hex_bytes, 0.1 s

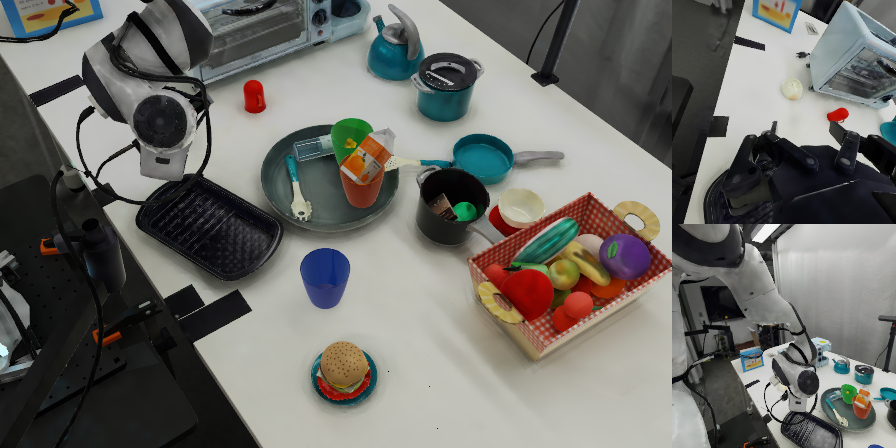R -282 868 933, -17 67 72, 80 -34 50, 88. Camera 982, 0 78 63, 100 0 0

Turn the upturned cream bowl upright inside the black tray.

8317D48B17D287A8C5000
